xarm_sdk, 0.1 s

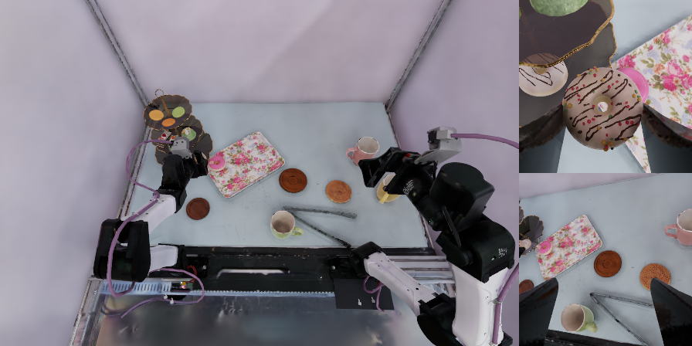R 156 -258 428, 94 20 -26, 12 -94 -31, 84. L 365 272 116, 93 -8 -37, -2 -99 15, 65. Camera -176 9 951, 51 2 -86, 1 -100 -2
right.set_servo_cartesian([155.8, -258.1, 427.7, -130.6, -66.2, -39.7])
right.set_gripper_position(850)
left.set_servo_cartesian([365.1, 271.8, 115.8, 157.4, -66.3, 19.5])
left.set_gripper_position(655)

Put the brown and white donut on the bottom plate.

right.set_servo_cartesian([155.8, -257.9, 427.8, -130.6, -66.2, -39.7])
left.set_servo_cartesian([344.2, 301.2, 111.2, 158.7, -68.2, 14.1])
left.set_gripper_position(618)
